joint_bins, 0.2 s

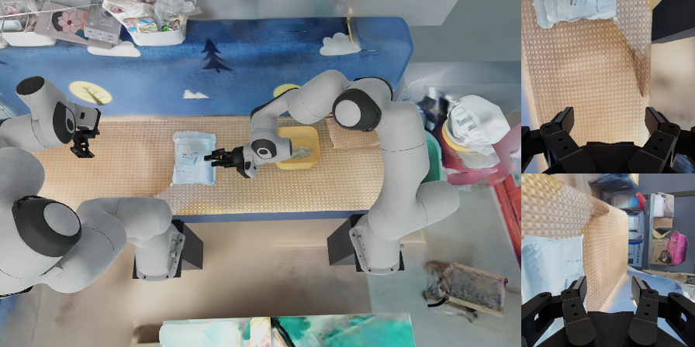R joints 19 52 37 -113 133 145 40, 299 213 170, 1 94 -34, 2 34 94, 52. L joints -1 -36 35 -159 25 125 62, 291 590 362, 0 0 -100, -100 6 0, 80. Camera -224 28 1360, 36 -1 -93, -3 -100 0

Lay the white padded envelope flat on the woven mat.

128 128 128 128 128 128 128 156 128 128 128 128 128 128 128 239
